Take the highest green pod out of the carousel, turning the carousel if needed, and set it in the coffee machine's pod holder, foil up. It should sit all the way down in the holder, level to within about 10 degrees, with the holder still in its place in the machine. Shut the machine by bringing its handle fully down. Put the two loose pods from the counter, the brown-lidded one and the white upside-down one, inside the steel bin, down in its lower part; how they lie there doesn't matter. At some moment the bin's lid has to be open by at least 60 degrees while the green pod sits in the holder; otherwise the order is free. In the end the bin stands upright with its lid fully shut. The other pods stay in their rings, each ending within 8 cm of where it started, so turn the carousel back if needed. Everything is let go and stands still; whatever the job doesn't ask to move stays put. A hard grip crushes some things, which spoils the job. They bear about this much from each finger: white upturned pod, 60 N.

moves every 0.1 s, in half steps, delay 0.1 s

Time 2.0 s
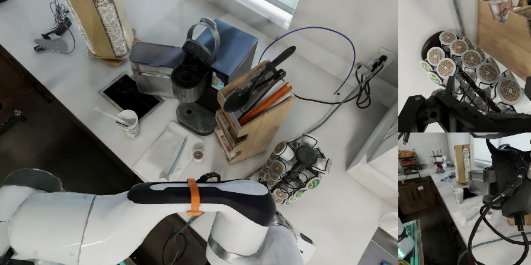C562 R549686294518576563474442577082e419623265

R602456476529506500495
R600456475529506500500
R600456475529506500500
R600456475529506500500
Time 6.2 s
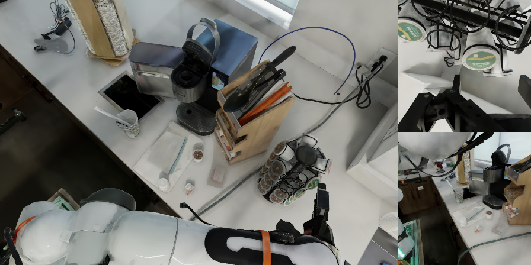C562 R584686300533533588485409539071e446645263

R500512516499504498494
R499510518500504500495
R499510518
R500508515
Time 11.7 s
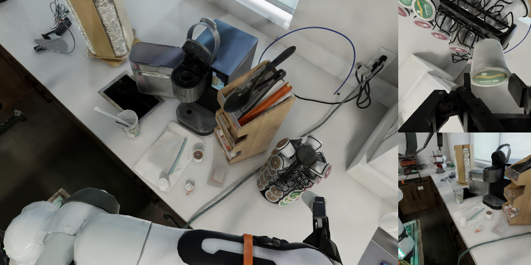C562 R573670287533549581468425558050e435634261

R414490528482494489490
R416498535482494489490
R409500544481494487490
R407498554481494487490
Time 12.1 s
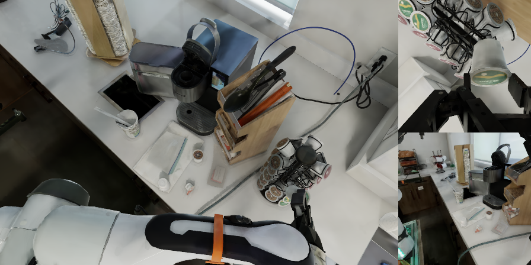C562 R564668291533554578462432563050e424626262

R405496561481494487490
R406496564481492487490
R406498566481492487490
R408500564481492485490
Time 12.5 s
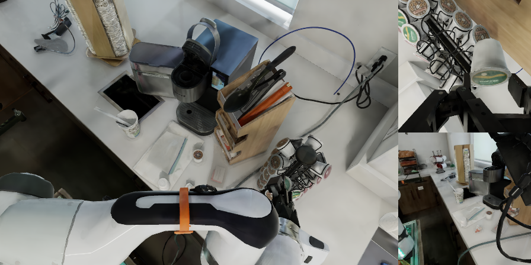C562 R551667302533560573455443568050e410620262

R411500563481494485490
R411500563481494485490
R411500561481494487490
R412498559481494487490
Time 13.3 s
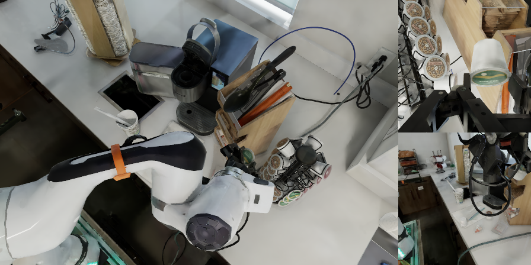C562 R528668322535569564440464572050e389615258

R423496562484498490490
R427496563484498490490
R431496564484496490490
R435498565486496490490
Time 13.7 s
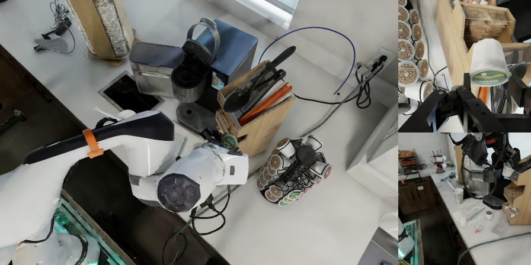C562 R517668333536572559435474572050e381615257

R439496566487496488490
R442498569489498489490
R443498572488498491490
R445498574490498491490
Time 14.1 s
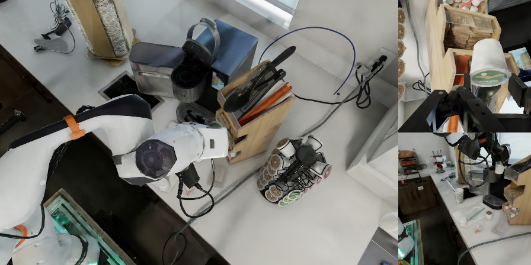C562 R509668343537574556431481570050e378615257

R451496576492496492490
R454496577492496492490
R458498578492496492490
R462498581494496492490
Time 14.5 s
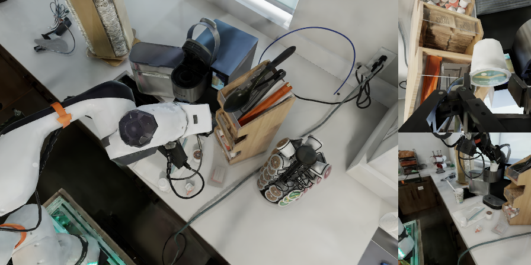C562 R499669356537576554426488567050e376615259

R465500584495496495490
R470502587495496495490
R477504591495496495490
R482500599497494495490
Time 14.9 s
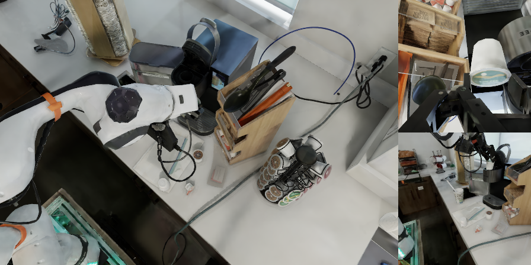C562 R492669366537576553423493564050e375615260

R483498603499494498490
R486496606499494498490
R486496606499494498490
R497494580
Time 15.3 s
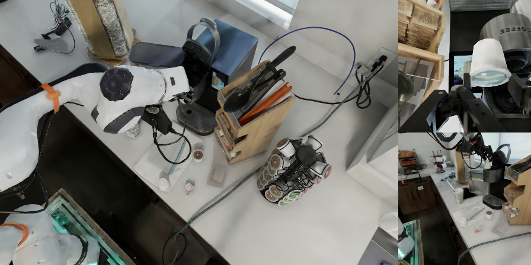C562 R486671379536577553420496560050e378615264

R498492576501498498490
R500492570501498498490
R498492570
R501492558502500501490
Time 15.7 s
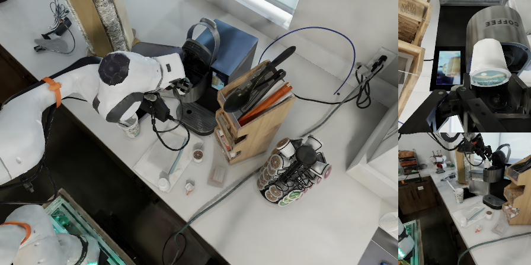C562 R483672389535578553417499556050e382615268

R504492553502500501490
R506490547
R506490545502500501490
R505490543
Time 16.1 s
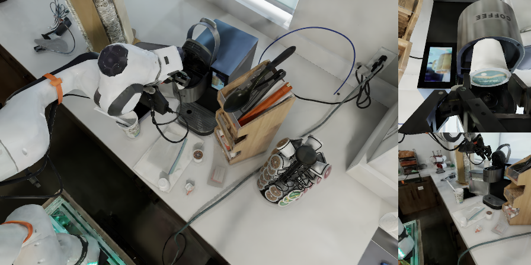C562 R481672394535578553416500555050e384615270

R504492540
R504492538502502501490
R504492538
R504492538504500501490
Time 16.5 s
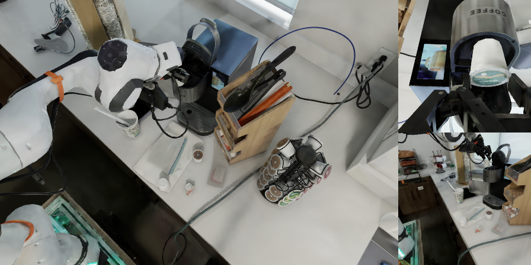C562 R480672397534578553416501554050e386616271

R506492533
R510490525
R511490522
R511490520
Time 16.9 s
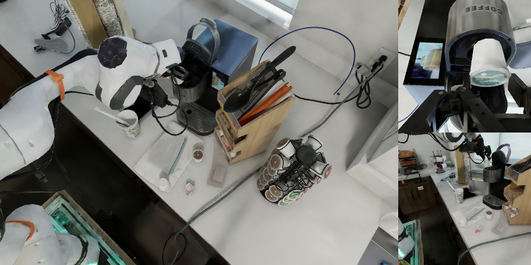C562 R480672399534578553415501553050e387616272

R509490519
R509490519
R508492517
R508496510
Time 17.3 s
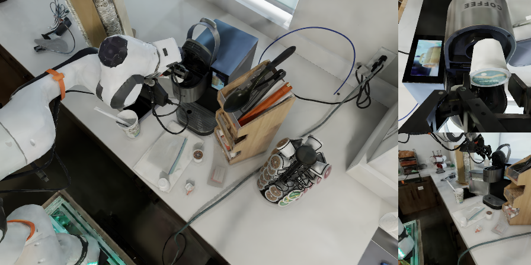C562 R480671401534577554415500553050e388616272

R507498506
R504498501
R503498497
R501500496
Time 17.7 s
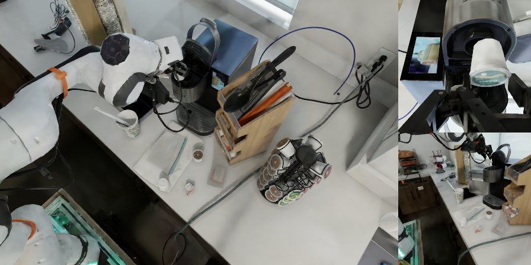C562 R481671402534577554416499554050e389616273

R499500496
R499500496
R499500496
R499500496
R497500495
R497500497
R497500497
R497500497
R497500495
R499500496
R499500496
R499500496
R499500496
R499502496
R499502496
R499502498
R499502498
R514506516500502500490
R528508534502506501490
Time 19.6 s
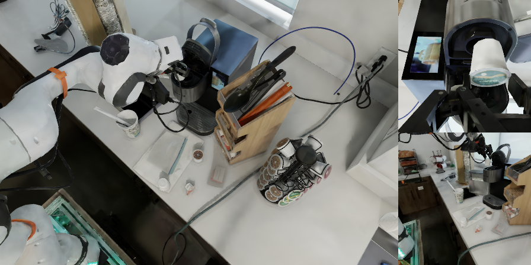C562 R481671402534577554416499554050e389616273

R536516545502506501490
R539522554504504501490
R534524551506502502490
R526524542506502502490
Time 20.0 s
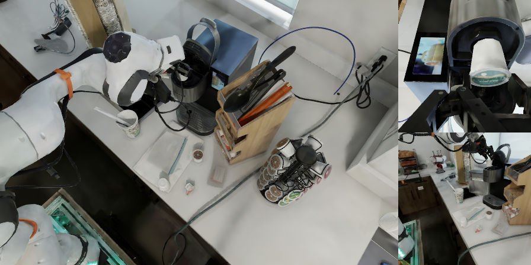C562 R484673403536577552417501556050e391617275

R518522534
R513520528
R510522525
R508528523
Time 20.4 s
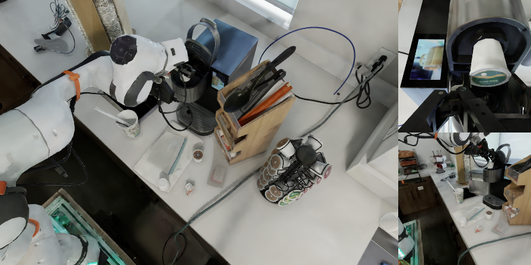C562 R486677405536577552418500557050e395617277

R506538522
R505542520
R502546517
R500552515
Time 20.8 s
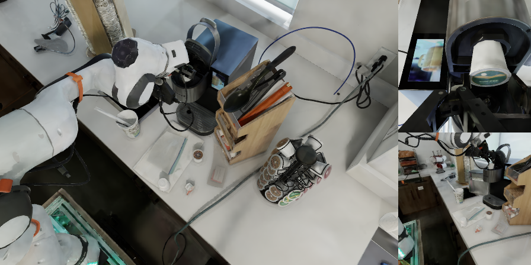C562 R486679407537576554418500557050e396618278

R498558514
R503548513
R503534513
R501526511
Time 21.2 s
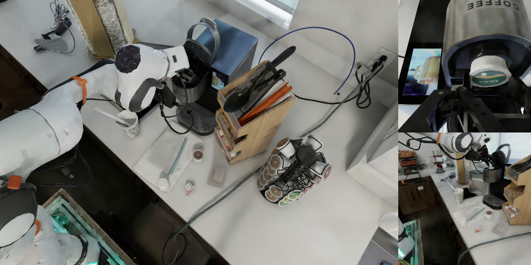C562 R486685407536577553418500557050e397618279

R501526511
R501526511
R502522509
R502518509
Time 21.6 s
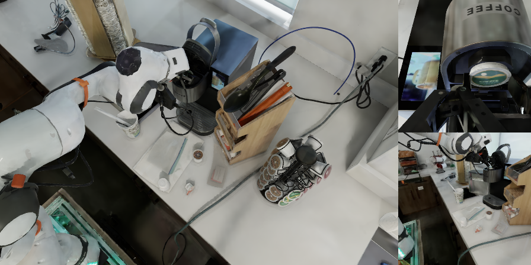C562 R486687407536576553418500557050e398618279

R502514509
R502514509
R502512509
R502512509
R502506509
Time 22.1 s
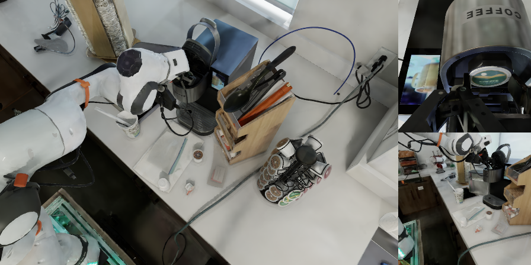C562 R486688407536576553418499557050e398618279

R502504507
R500504506
R500504506
R500504506
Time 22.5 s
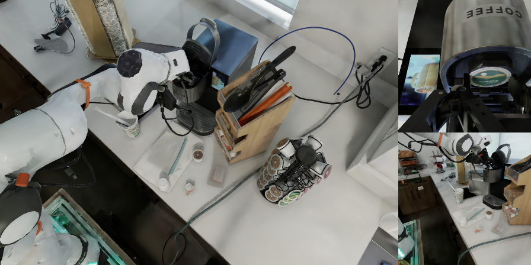C562 R486688408537576554418499557050e399619279

R501504504
R501504504
R499504504499498502514
R499504504499498502513
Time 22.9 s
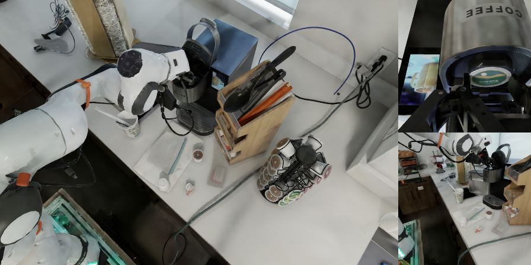C562 R486688408537576554418499557050e399619280

R499504504499498502513
R501500502499500502508
R502496499
R502496499
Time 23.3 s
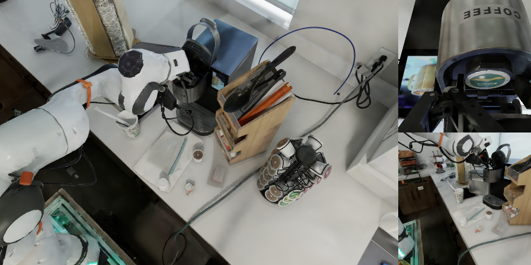C562 R486689409536576554418499557063e399619280

R502496499
R501496498
R501496498
R501496498
R499496498
R499474498
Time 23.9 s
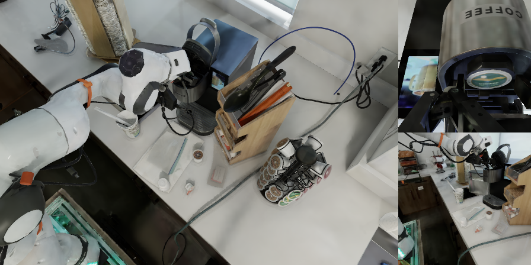C562 R487689408536577553418499557063e399619280

R498454499
R490426489
R482406476
R471394461
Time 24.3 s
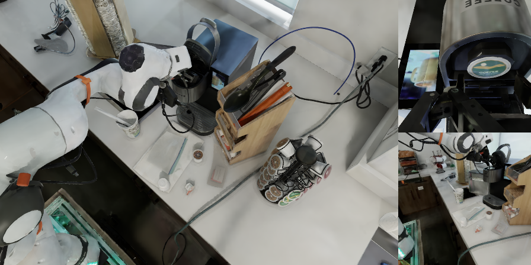C562 R487684409535577553418498558063e398619279

R462388448
R468420456
R476452467
R485482479
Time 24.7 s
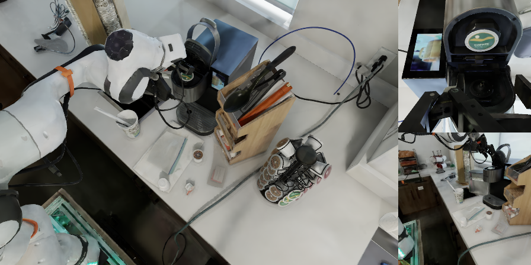C562 R483669404536577554418498558063e392617275

R492500485
R495506488
R495504488
R494502490
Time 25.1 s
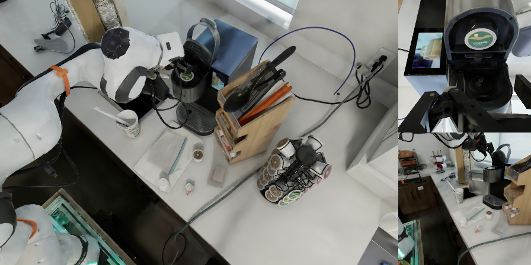C562 R483669403535577553418498557063e390616274

R494498490
R496496493
R497496495
hold
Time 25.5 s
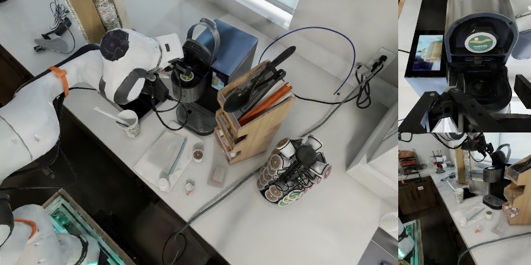C562 R482669402535577553418498557063e389616273

hold
R503500503
R503500503
R503500503
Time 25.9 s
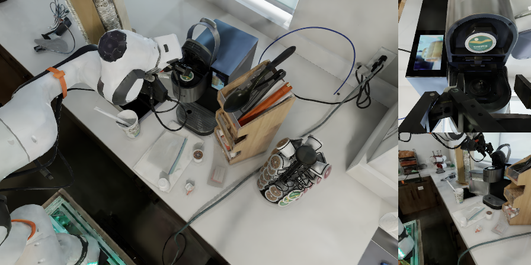C562 R482669402536577553418499557063e389616273

R503500503
R503500503
R501500504
R501500504
R501500504
R501500504
R501500504
R501500504
R501500504
R501500504
R509454513502498499479
R515408523503498497479
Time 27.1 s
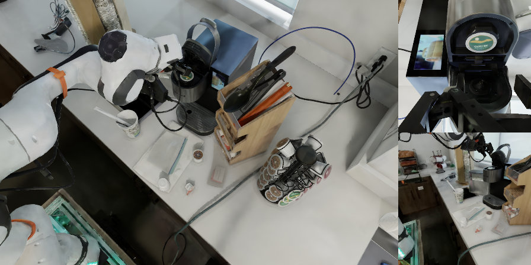C562 R482668402536576554418499557062e389616273

R528376543503498495465
R539368554501500496474
R551400565499500496479
R558436576499502498488
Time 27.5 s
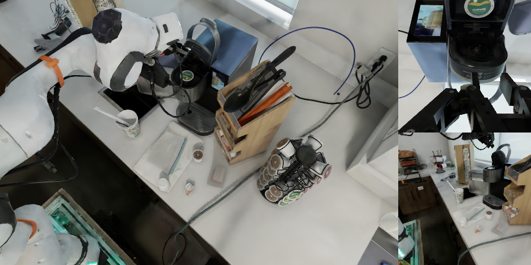C562 R485649408538573557417500556024e393617276

R562470583500502500495
R565488588
R567494589499504502500
R567494589500504500500
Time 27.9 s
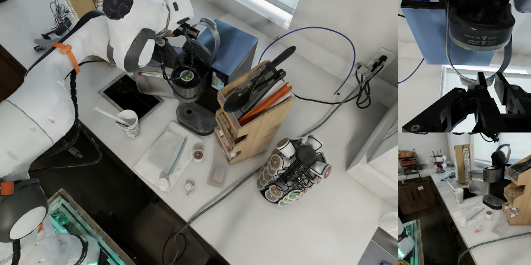C562 R493646419539572558416500555018e403621284

R565490588
R566488586502506501500
R568488585502506501500
R571488583502506499500
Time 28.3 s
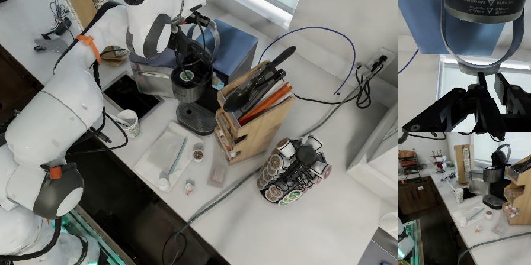C562 R500645431539570560416500554018e414629295

R567496574501506498500
R563504567501506498500
R548516546500506500500
R536524528498508501500
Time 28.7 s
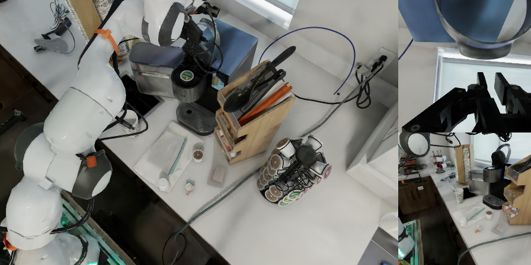C562 R507646442538570561416499554018e422640305

R525534509493506502500
R518534496489506501500
R513530491489506501500
R509526488489506501500
